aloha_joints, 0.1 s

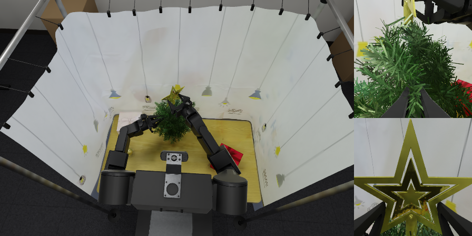R joints -29 11 34 -102 -28 -1 26, 511 30 457, 75 66 6, 66 -75 -1, 69. L joints 20 -18 -8 72 21 -63 9, 472 101 314, 42 -89 18, -91 -42 0, 12. Camera -162 -22 1380, 51 3 -86, 6 -100 0
[0.352, -0.319, -0.145, 1.262, 0.371, -1.100, 0.155, 0.12, -0.514, 0.188, 0.594, -1.780, -0.491, -0.013, 0.448, 0.69]

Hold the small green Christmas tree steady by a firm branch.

[0.352, -0.319, -0.145, 1.262, 0.371, -1.100, 0.155, 0.05, -0.495, 0.191, 0.603, -1.763, -0.477, -0.009, 0.424, 0.62]
